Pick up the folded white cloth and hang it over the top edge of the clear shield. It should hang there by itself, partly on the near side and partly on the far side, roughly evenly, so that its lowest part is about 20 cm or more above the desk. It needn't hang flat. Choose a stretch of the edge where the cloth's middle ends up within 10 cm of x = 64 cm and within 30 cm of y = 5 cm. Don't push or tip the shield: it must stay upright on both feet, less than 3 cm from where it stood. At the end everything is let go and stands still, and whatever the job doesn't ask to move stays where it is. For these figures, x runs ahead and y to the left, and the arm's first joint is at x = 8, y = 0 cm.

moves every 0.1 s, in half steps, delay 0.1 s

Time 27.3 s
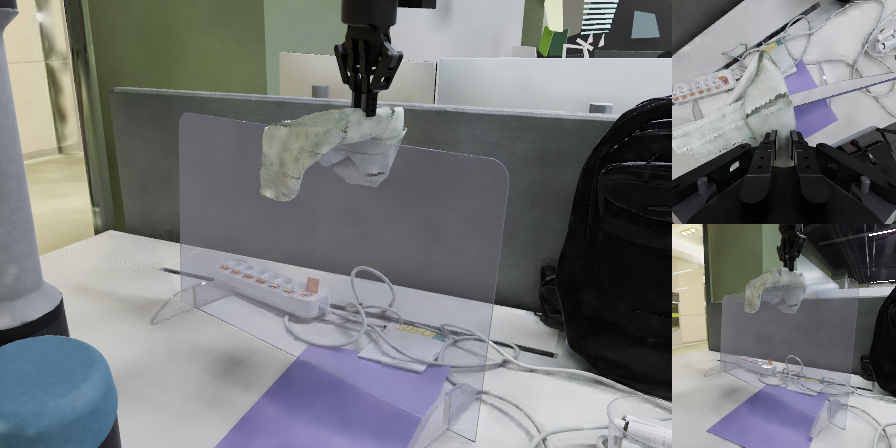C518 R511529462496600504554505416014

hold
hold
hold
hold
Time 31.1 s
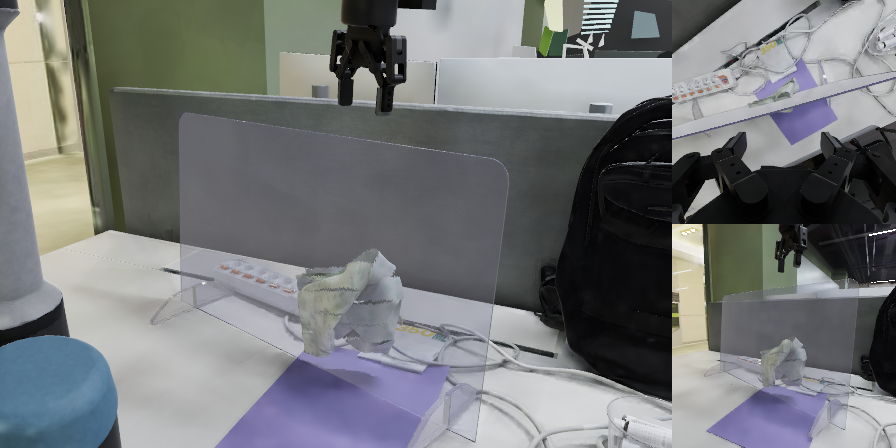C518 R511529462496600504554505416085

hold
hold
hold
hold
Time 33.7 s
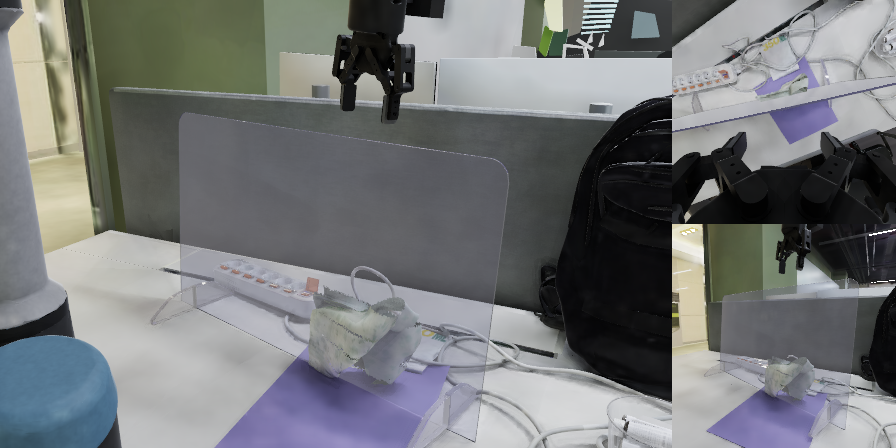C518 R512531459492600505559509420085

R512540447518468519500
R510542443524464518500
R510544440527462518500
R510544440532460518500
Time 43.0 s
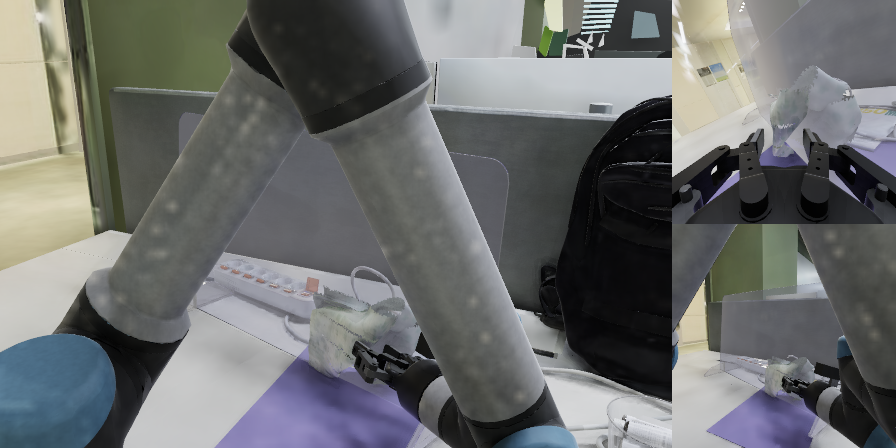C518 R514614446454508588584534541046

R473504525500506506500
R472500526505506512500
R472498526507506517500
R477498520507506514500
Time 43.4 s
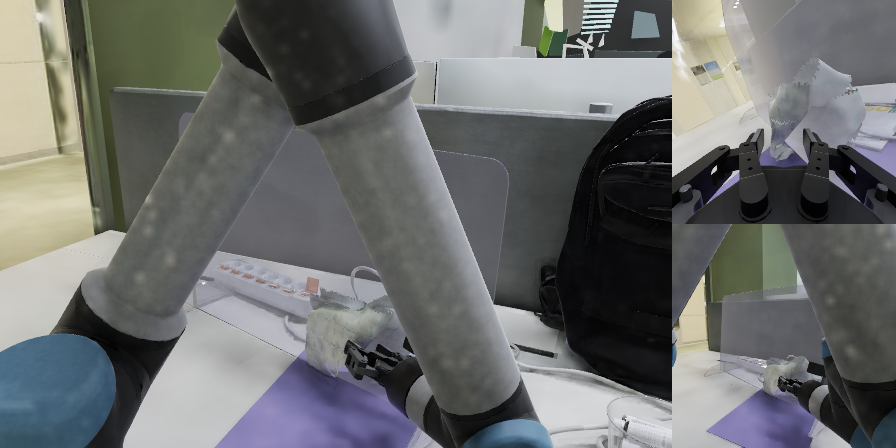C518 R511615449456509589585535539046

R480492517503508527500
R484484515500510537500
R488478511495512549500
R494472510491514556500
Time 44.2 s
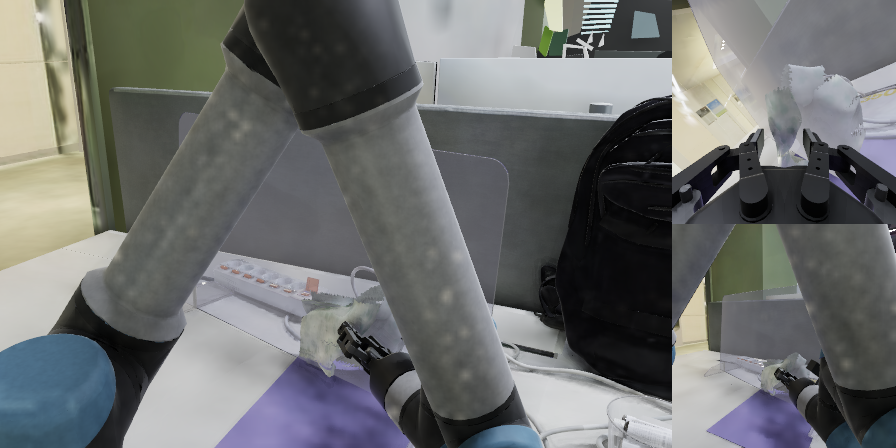C518 R509611453464500593572563529046

R516476503473514540500
R511482502482510527500
R507488501490506515500
R504492498495504506500
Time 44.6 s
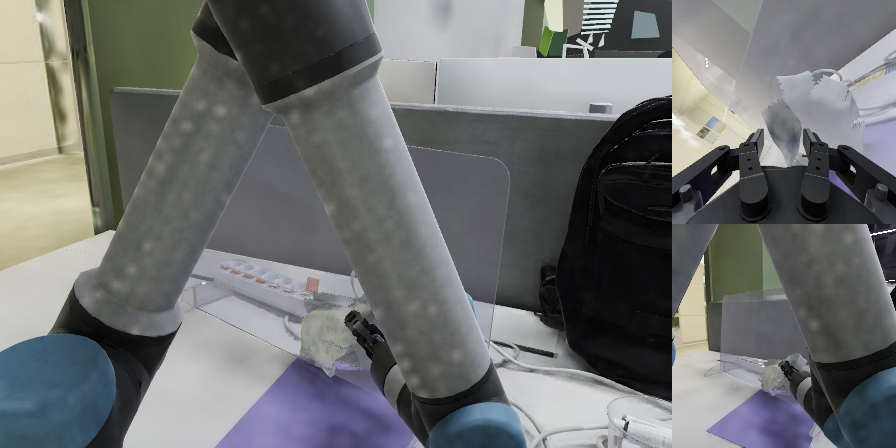C518 R511608453468504595560578517046

R501496498
R501496498
hold
hold
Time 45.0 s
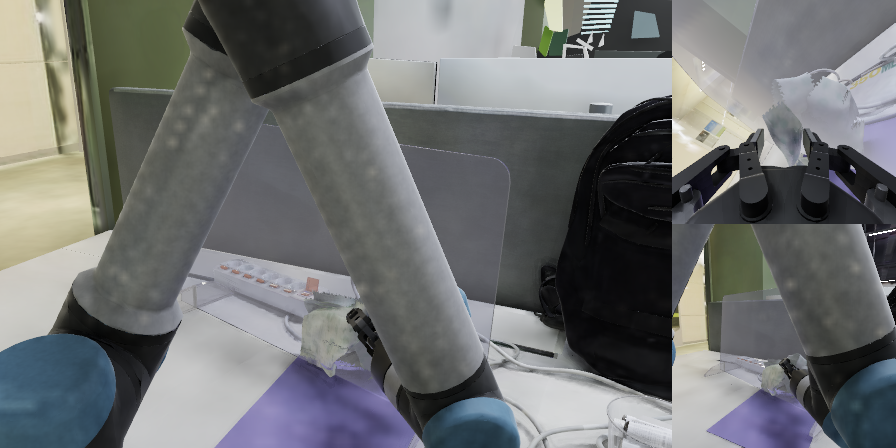C518 R511607453469505595559580515046

hold
hold
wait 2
R498504499501498498505
R497506497503496497505
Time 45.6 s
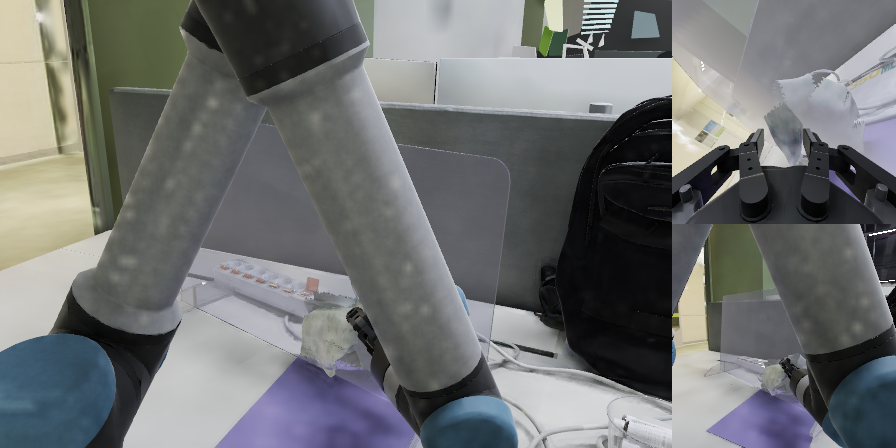C518 R511607453470505595559579515046

R495508496504496495505
R495508496504496495505
R495510496504496495500
R495510496504496495500
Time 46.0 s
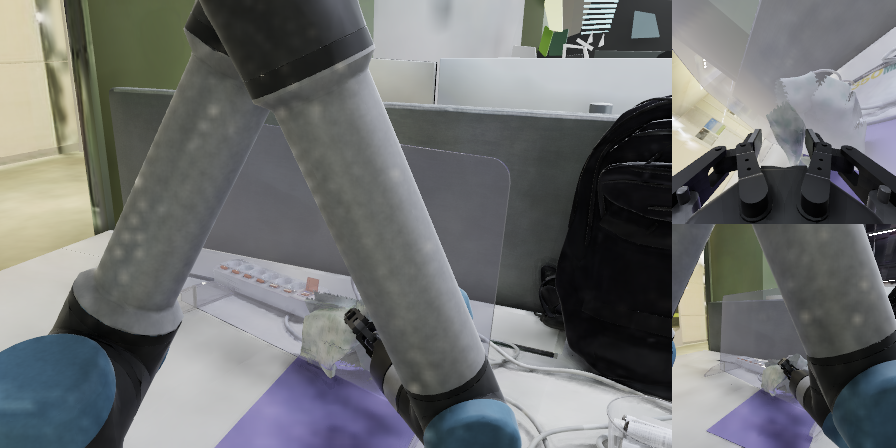C518 R511608453468504595560578516051

R495510496504496495500
R495508496502496494505
R497508497502496494505
R497508497504496493505
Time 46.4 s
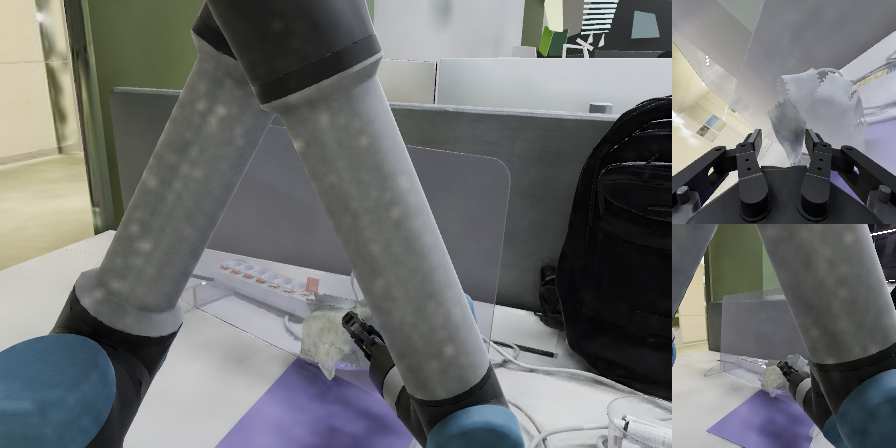C518 R510608452467504594562576519051

R497510500504496493505
R497510500505496494500
R497510500505496494500
R496510499504496495500
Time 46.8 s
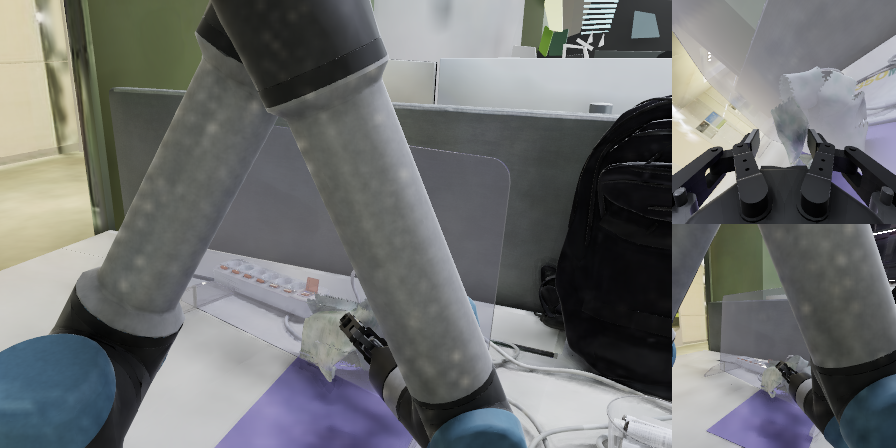C518 R510609452466503594564574521056

R494510500504496495500
R497508500
R497506500
R499504502
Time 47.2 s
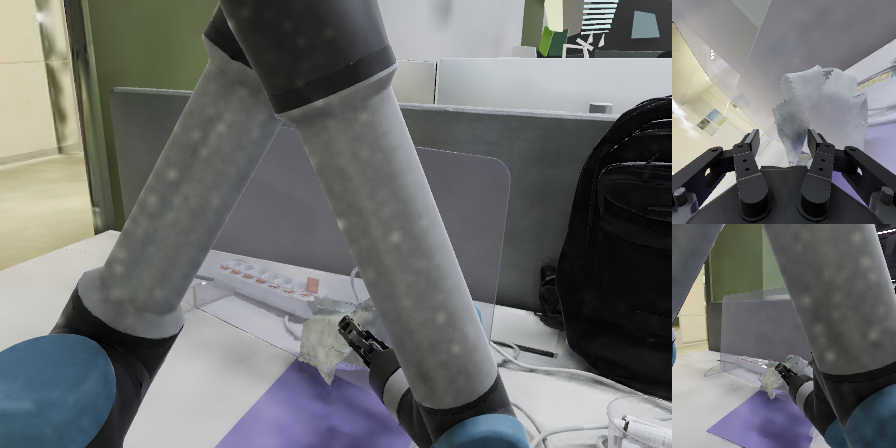C518 R509610452465502594565572523056

R499504502
R499504502
hold
hold
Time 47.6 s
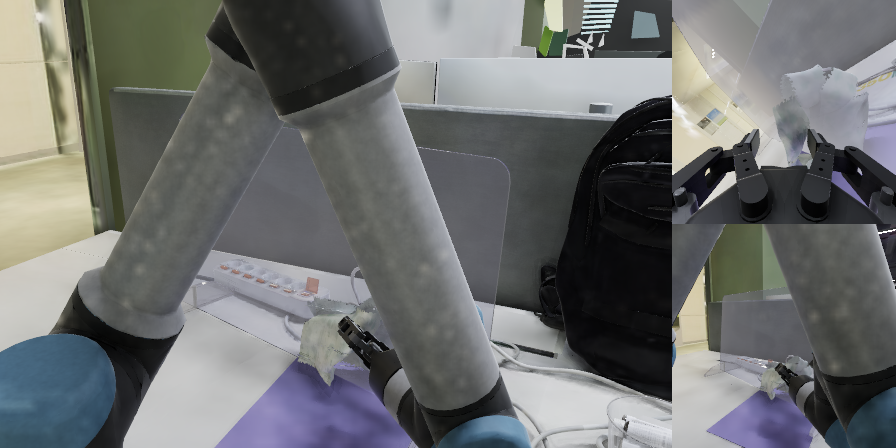C518 R509610452465502594566572523056

hold
hold
hold
hold
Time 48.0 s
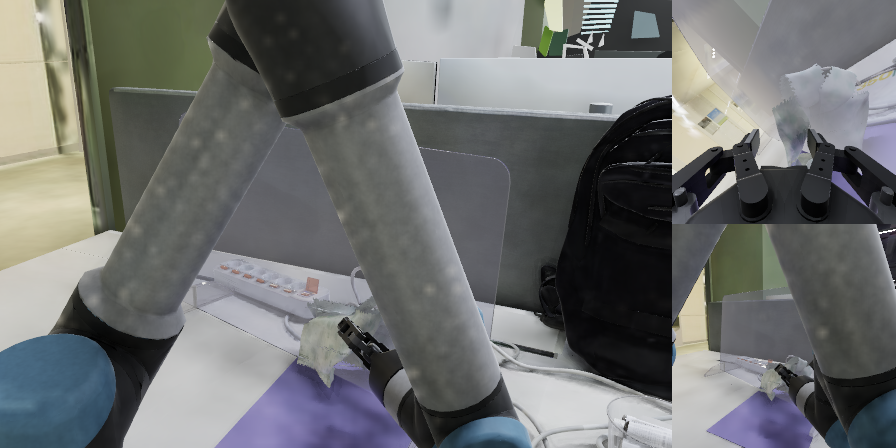C518 R509611452464502593565572523056

hold
R501506498501500496494
R503514497504498493494
R501520496505496488494
R501520496505496488490
R498518499505496488494
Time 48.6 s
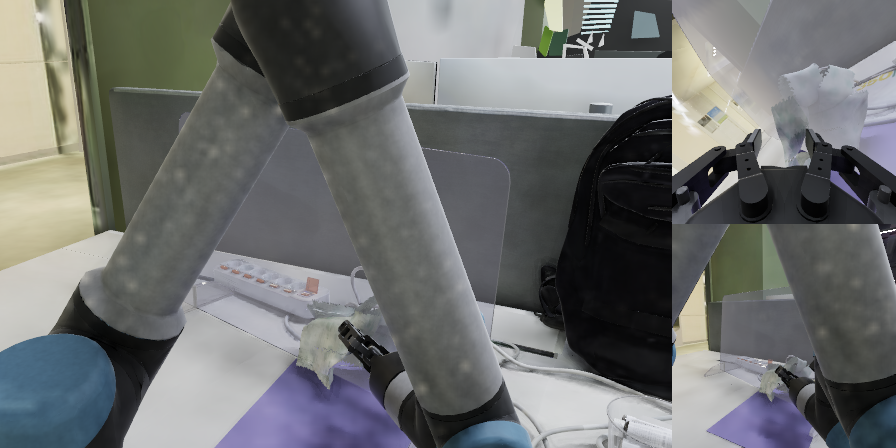C518 R509612452464502593567570525051

R495514503505496491500
R492512506505498491500
R489510509505498494500
R488508511505498494500
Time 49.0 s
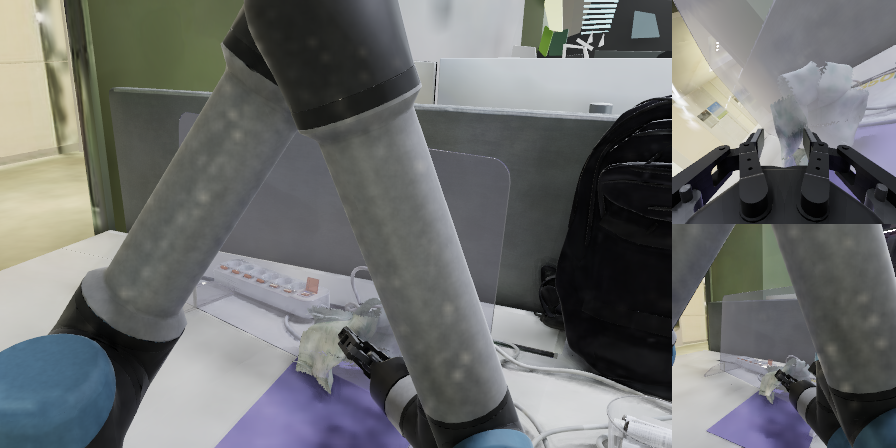C518 R508614452462502593569567527046

R489506509504498495500
R492506509504498495500
R492504509
R493504508
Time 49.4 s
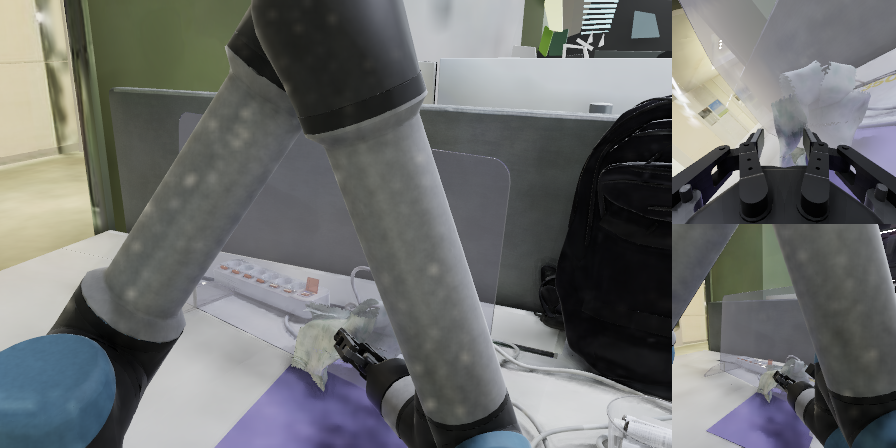C518 R507614453461501592570565529046

R493502508
R493502508
R493502508
R493502508
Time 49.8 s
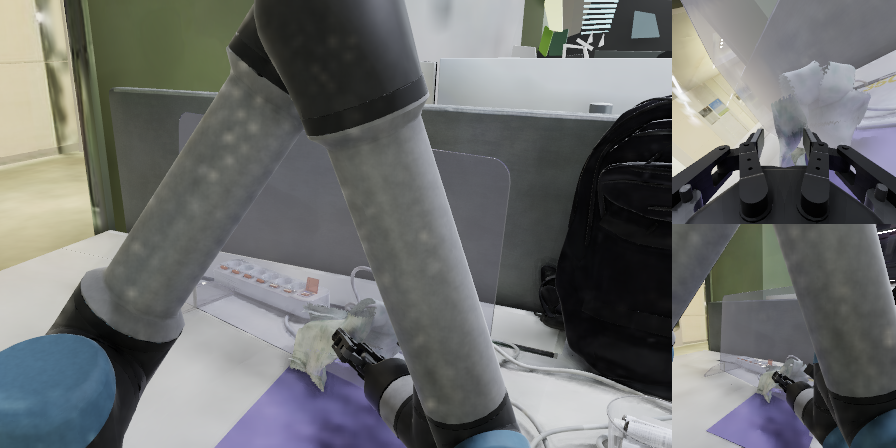C518 R506615454461501592571564530046

R492502506
R492502506
R492502506
R492502506
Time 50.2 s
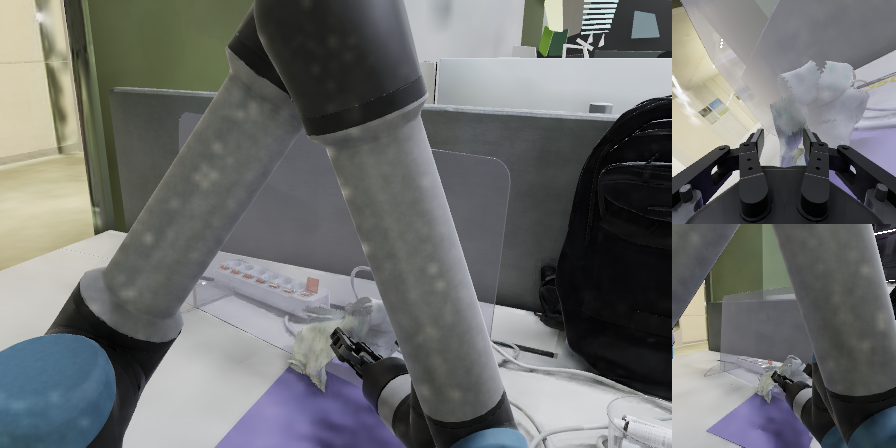C518 R506615455461501592571564530046

R492502506
R492502506
R492502506
R493502505
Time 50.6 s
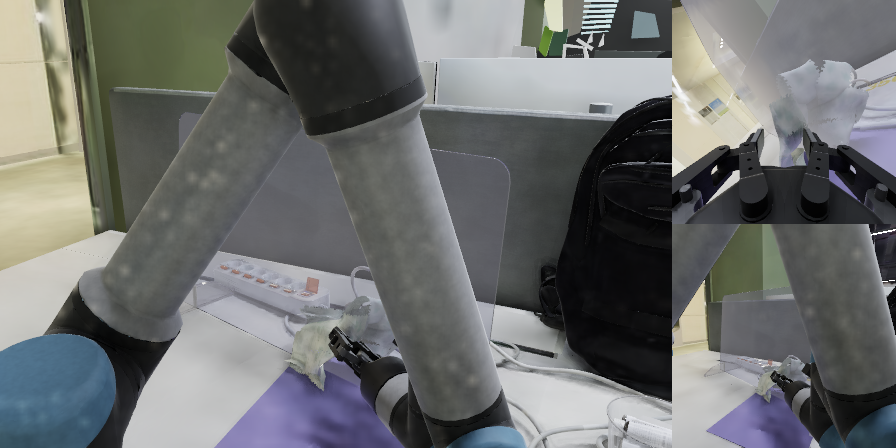C518 R505615456461501592571564530046

R495502503
R495500503
R496500502
hold
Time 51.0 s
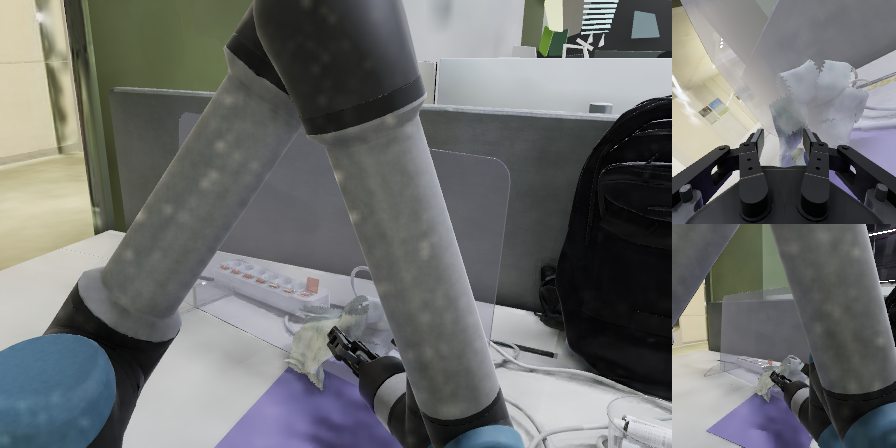C518 R505615456461501592571564530046

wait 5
R501502496
R498504493
R498506490
R498508487
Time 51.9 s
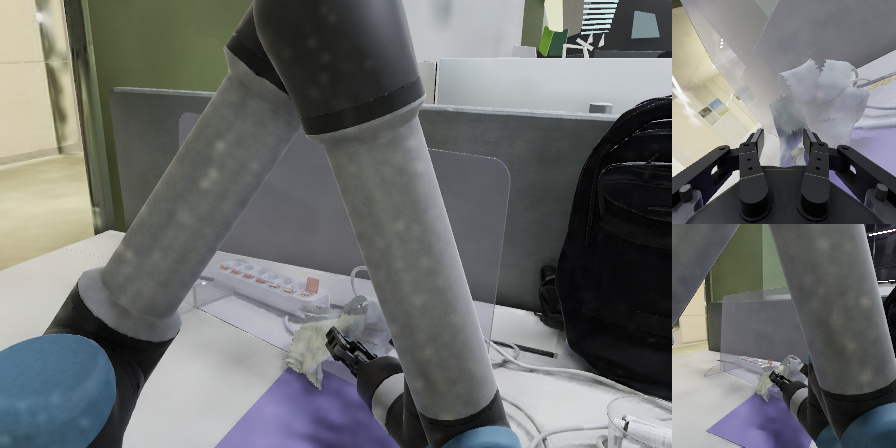C518 R504615456461501592571564530046

R498508490
R497508492497502497500
R497510495495502496500
R497510495494504498500
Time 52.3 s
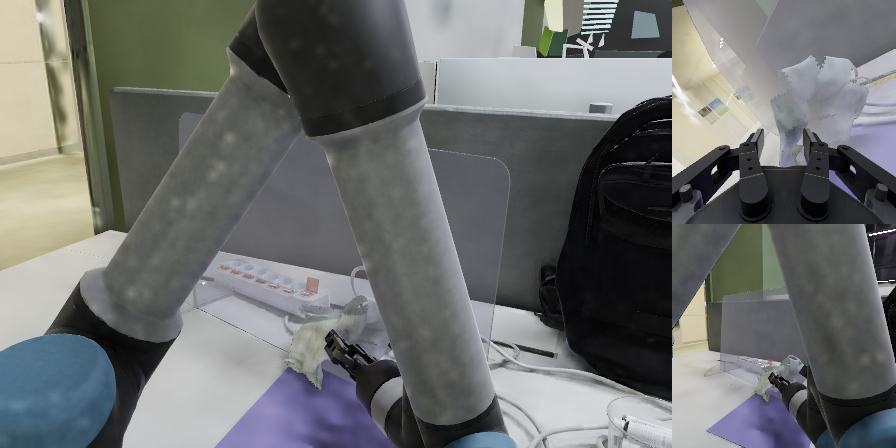C518 R504616455461501592571564529046

R497508497494504495500
R500508497494504495500
R498506499494504495500
R500506497494504495500
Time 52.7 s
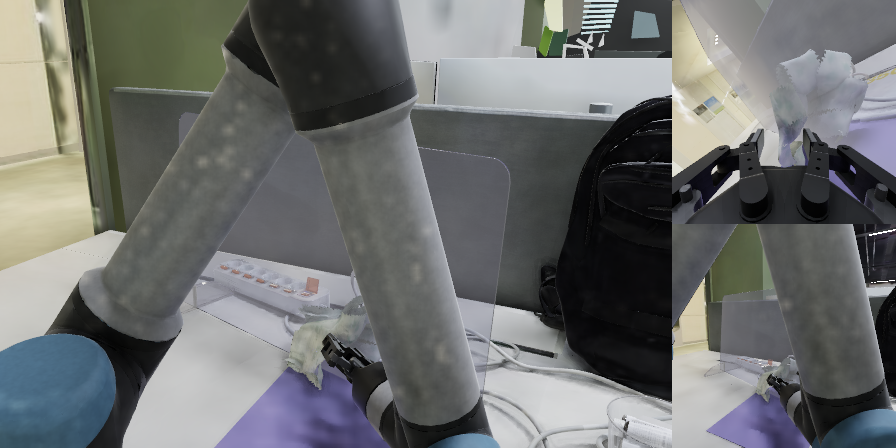C518 R503618455462504593573563527046

R498506499494504495500
R500506497494504495500
R500504497494504495500
R501504498494504495500
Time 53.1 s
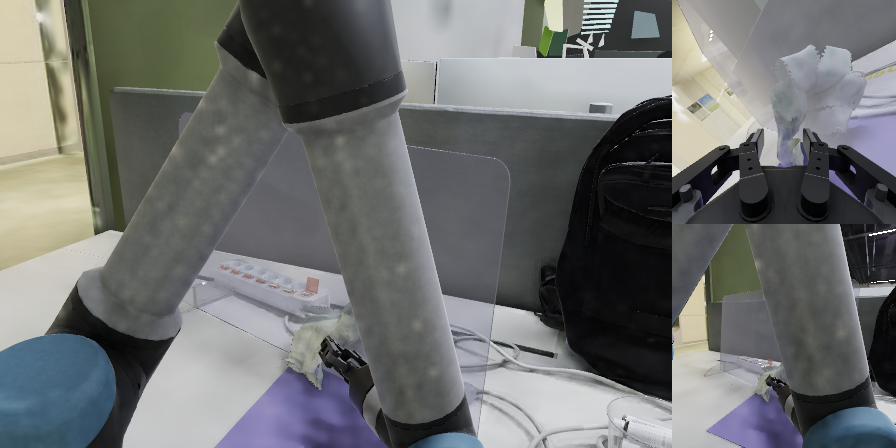C518 R502619455464507593574563524046

R501504498494504495500
R500504500494504495500
R501504498495502496500
hold
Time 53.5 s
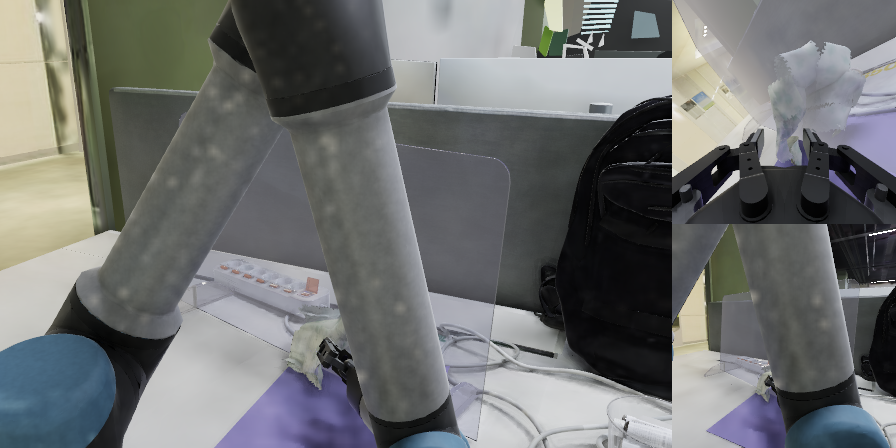C518 R502619455465510593576562522046

hold
hold
hold
hold
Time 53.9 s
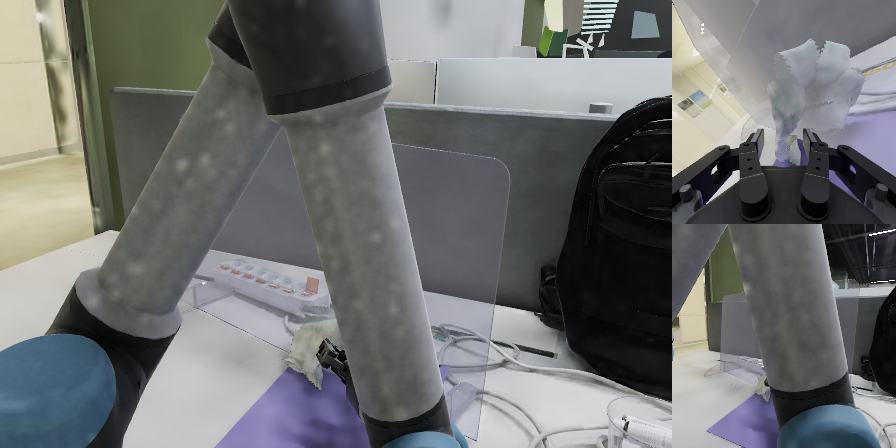C518 R502620455465511593576561521046

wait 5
R496500505
R495502509
R492504512
R493504515
R493504515
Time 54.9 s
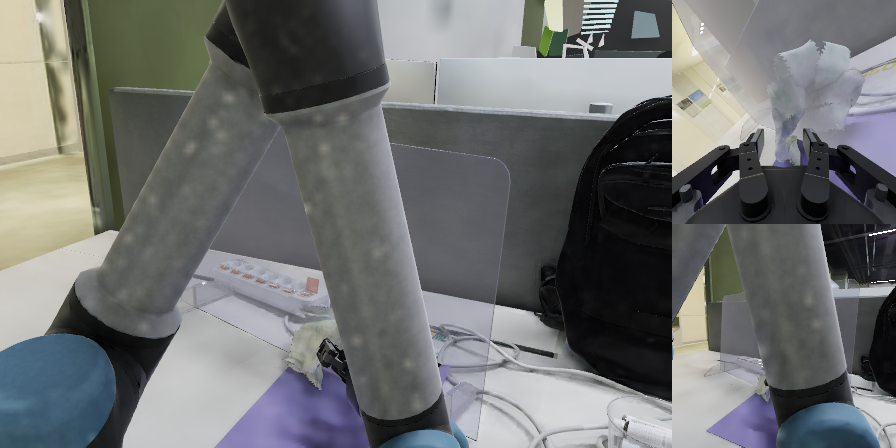C518 R502620455466511593577561521046

R492506512
R492506512
R492506512
R491506511
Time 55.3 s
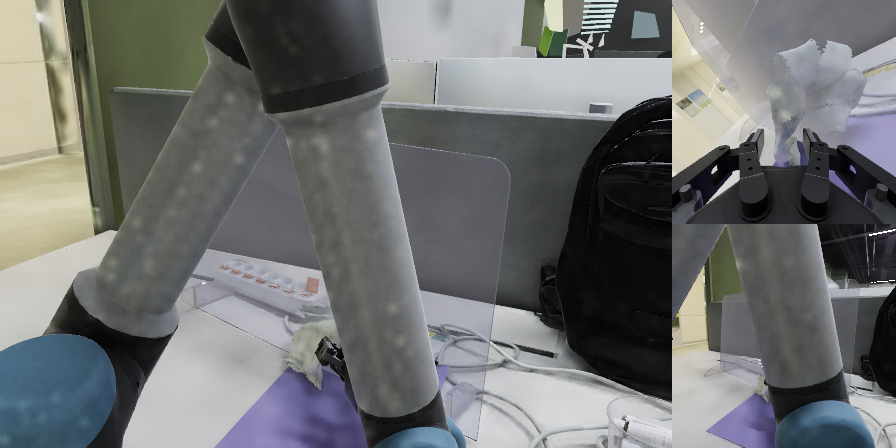C518 R502620456466511593577561521046

R491506511
R492506509
R492506509
R492506509
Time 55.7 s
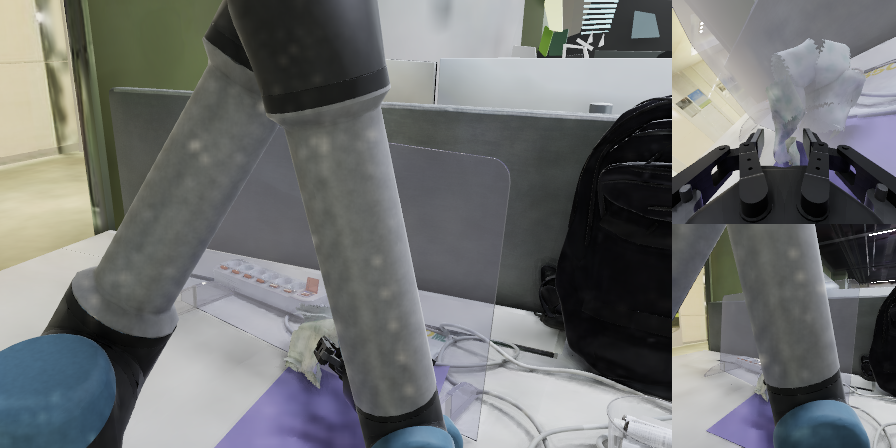C518 R501620457466511593577561521046

R492506509
R492506509
R492506509
R492506509
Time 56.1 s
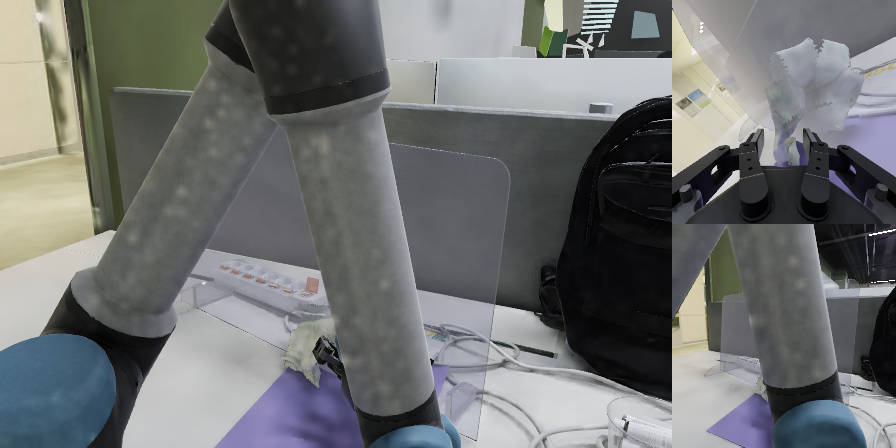C518 R501620458466511593577561521046

R492506509
R492506509
R493504508
R495504506
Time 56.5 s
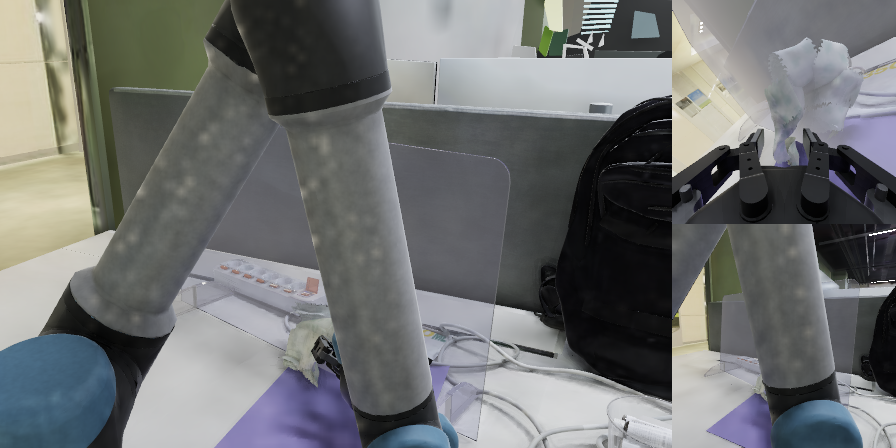C518 R500621459466511593577561521046

R496504505
R497504503
R496504502
R496504502
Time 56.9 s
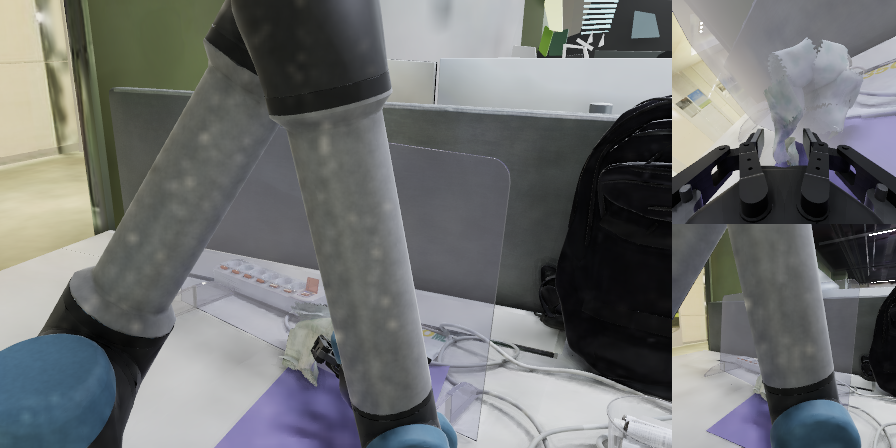C518 R500621459466511593577561521046

hold
hold
hold
hold
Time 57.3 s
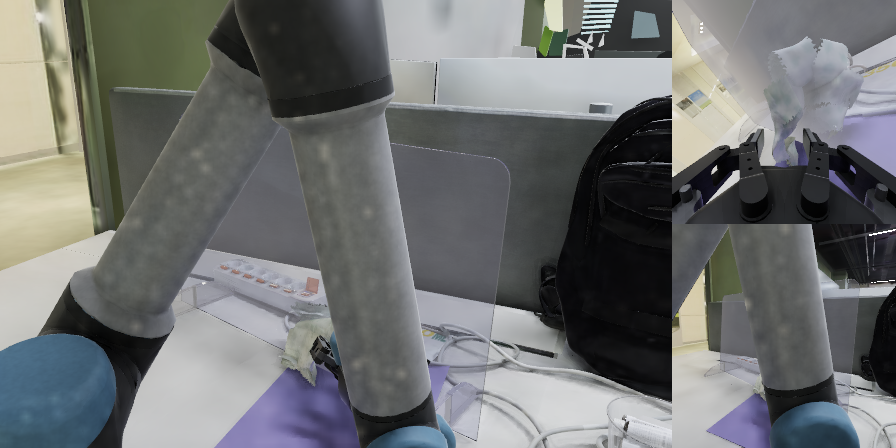C518 R499621460466511593576561521046

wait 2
R503498497
R504498493
R505498491
R505498491
R504500493499500504510
R504502495498500509510
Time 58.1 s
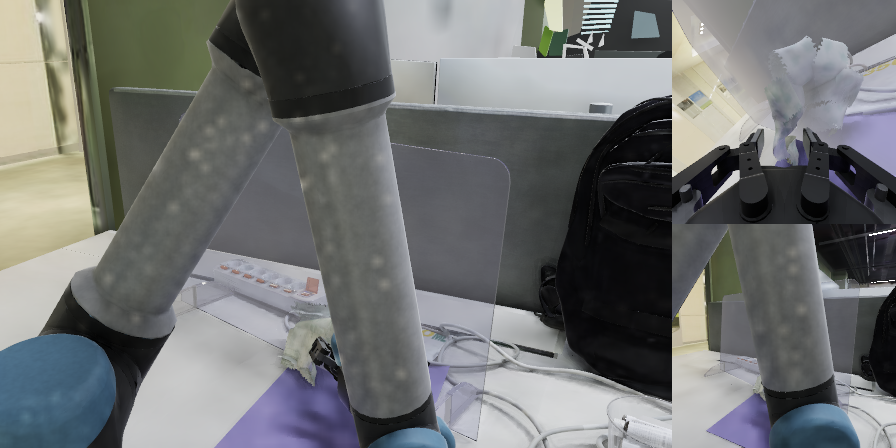C518 R499621459465511593576562521046

R504502495498500511510
R503504497498500514510
R503506497498500514500
R503506497498500514500
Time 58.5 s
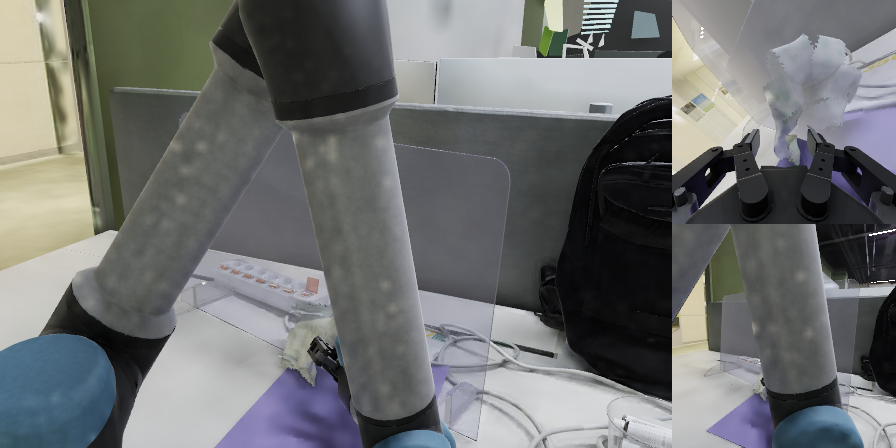C518 R499622458465510593573565520056

R503506497498500511510
R503508497499500507510
R503508497499500504510
R503508497499500502510
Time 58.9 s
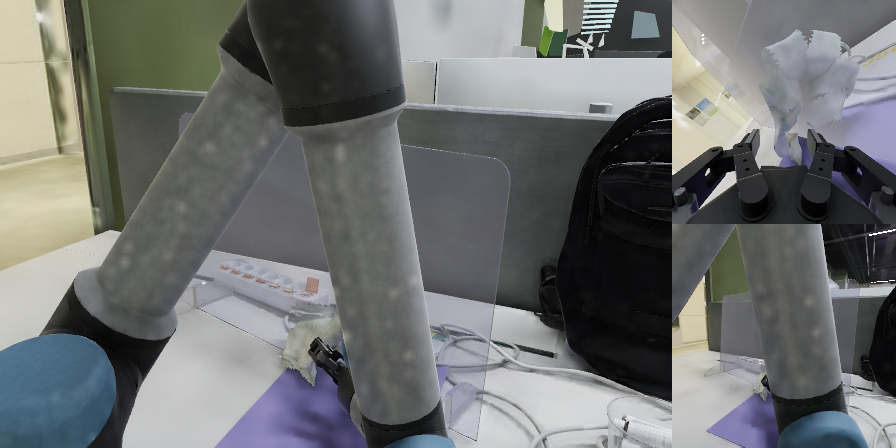C518 R499622458464509593570569520059

R503508497
R503508497
R503506497
R503504497
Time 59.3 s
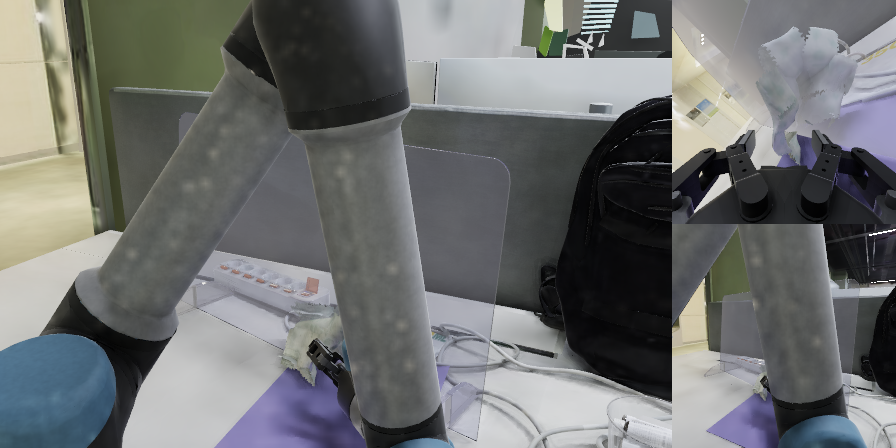C518 R499623458464509593569569520065

R501502498
R501502498
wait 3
R497500503
R493502505
R489502509
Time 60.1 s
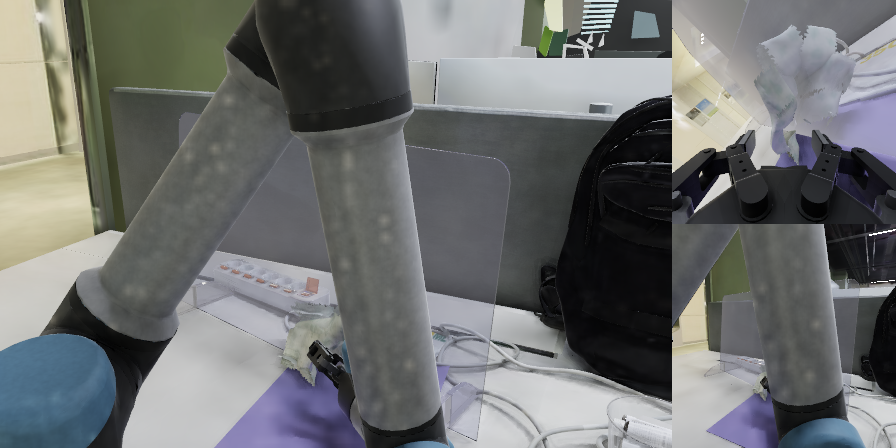C518 R499624458464509593569569520065

R488502511
R488502514
R488500514
R490500512
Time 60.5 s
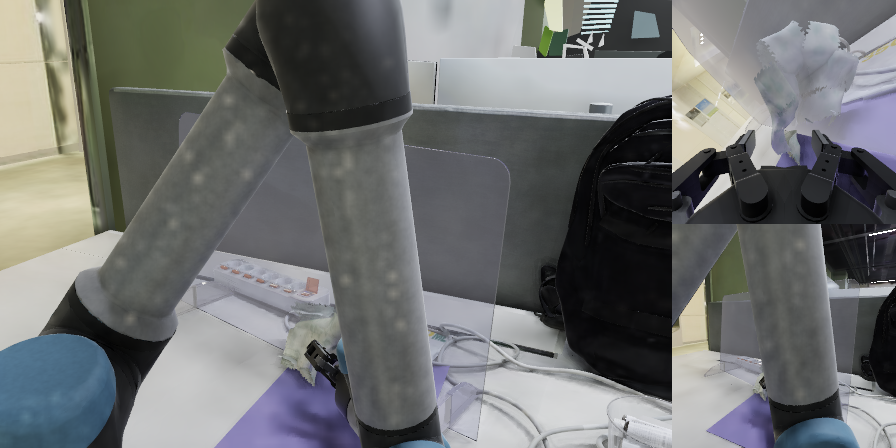C518 R498624459464509593569569520065

R490500512
R491500511
R491500511
R492500509
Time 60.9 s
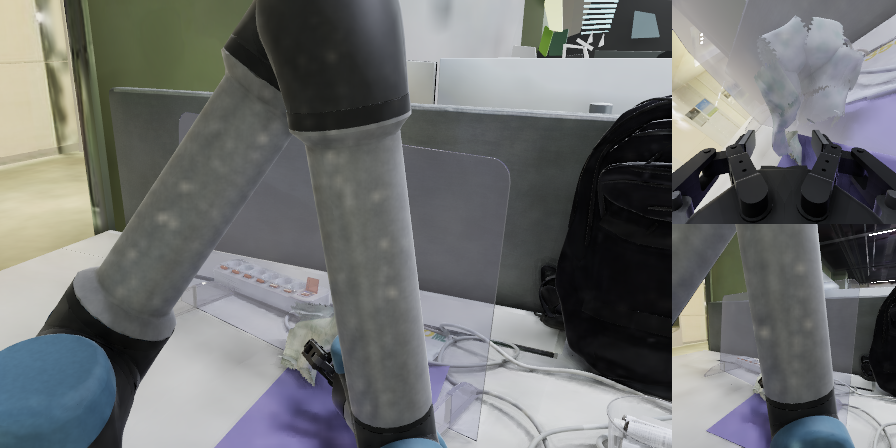C518 R497624460464509593569569520065

R492500509
R493500508
R493500508
R493500508
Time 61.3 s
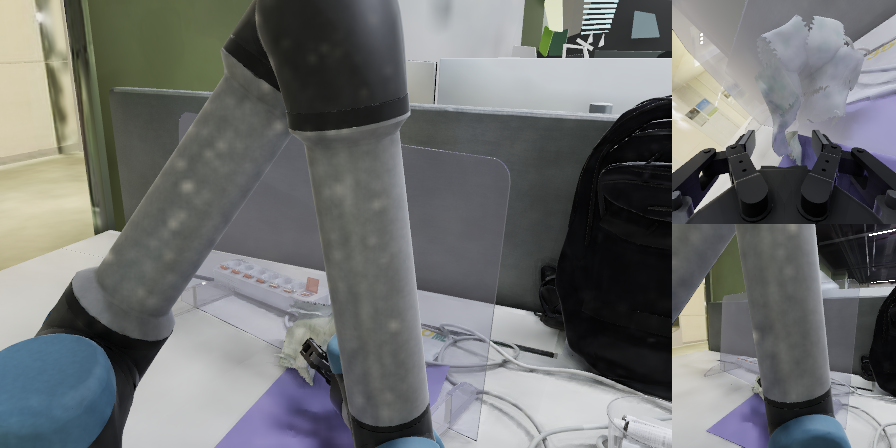C518 R496624461464509593569569520065

R492500509
R492500509
R492500509
R492502509
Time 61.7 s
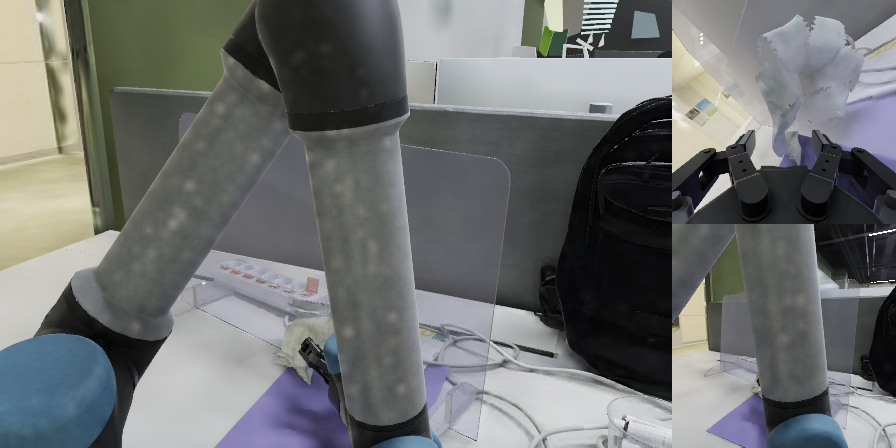C518 R496625462464509593569569520065

R493500508
R495500506
R496500505
R496500505
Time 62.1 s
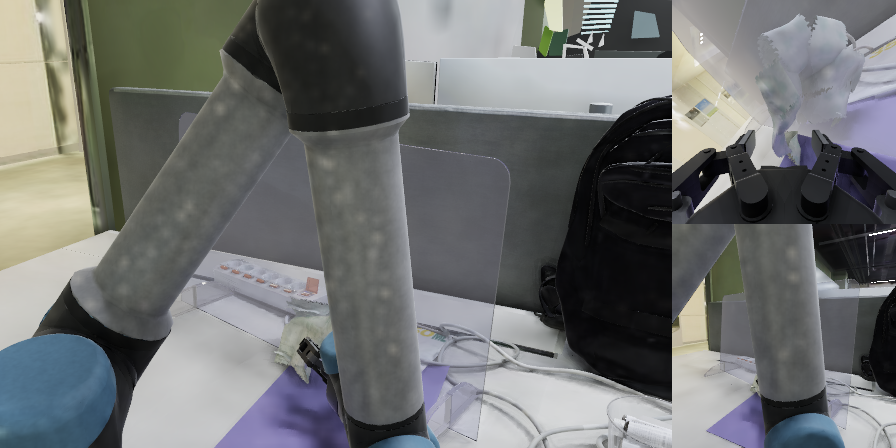C518 R495625462464509593569569520065

R497500503
hold
hold
hold
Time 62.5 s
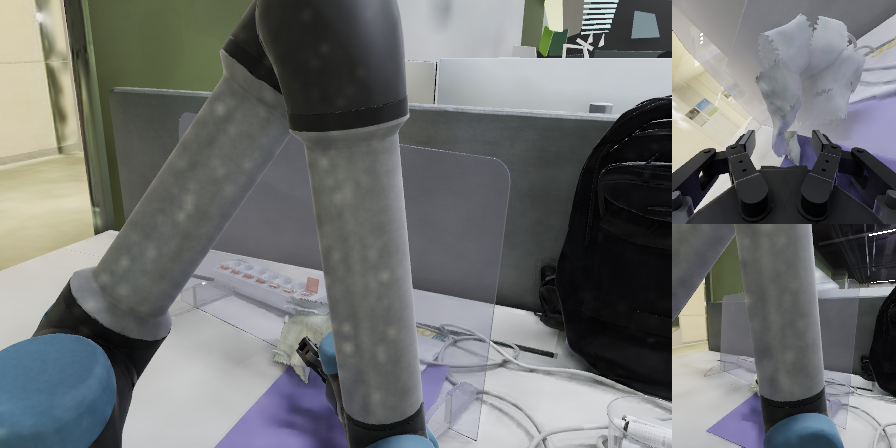C518 R495625463464509593569569520065

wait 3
R508496491
R516494485
R521488476504498493488
R526482470506496484488
R524482473507496482488
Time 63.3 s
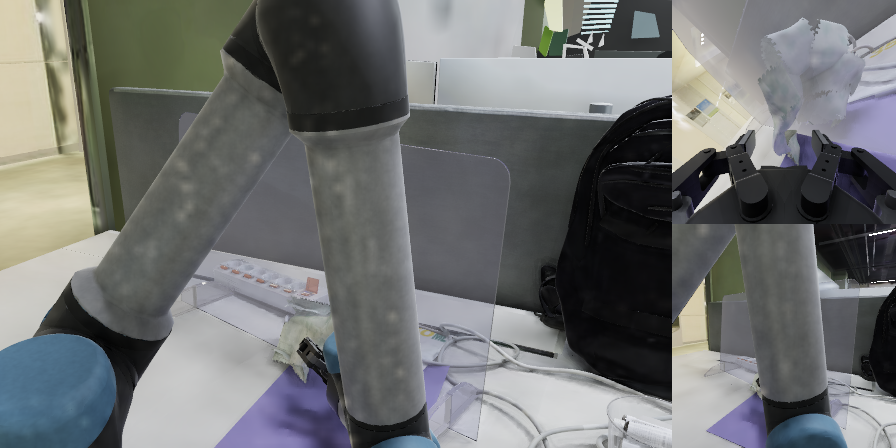C518 R495624461464509593569569520065

R523478470509496474490
R522474469513496466500
R519474469513496466500
R519474472517494459500
